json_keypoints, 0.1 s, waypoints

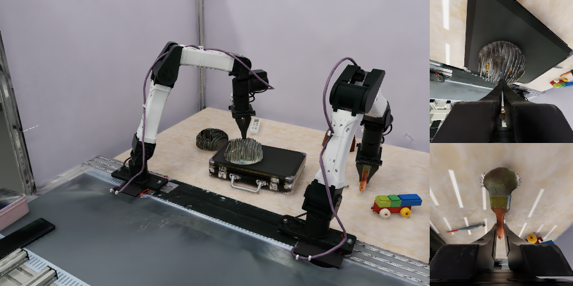R 351 -370 37, 26 1 -97, 9 -100 1, 18. L 255 35 145, 6 -6 -100, 53 -85 8, 0. Camera -836 -459 670, 79 44 -42, 49 -87 0
{"right": {"points": [320.0, -371.3, 152.8, 349.4, -351.2, 36.6, 352.8, -389.2, 37.1]}, "left": {"points": [248.4, 41.7, 264.9, 260.6, 26.3, 146.1, 250.0, 43.2, 144.5]}}

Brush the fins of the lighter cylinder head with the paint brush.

{"right": {"points": [321.5, -374.7, 145.3, 348.1, -363.1, 28.4, 349.7, -383.0, 28.5]}, "left": {"points": [244.0, 37.2, 280.1, 258.1, 20.8, 161.6, 246.9, 37.3, 159.7]}}
